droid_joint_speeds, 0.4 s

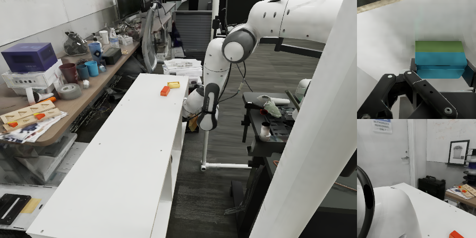R joints -23 92 -7 -82 -17 209 14, 585 -259 -268, 50 -16 -85, 30 95 0, 64. Camera 417 652 497, 11 -79 -60, -99 -14 0

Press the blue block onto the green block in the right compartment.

[-0.01, -0.01, 0.00, 0.00, -0.01, 0.00, 0.00, 0.00]
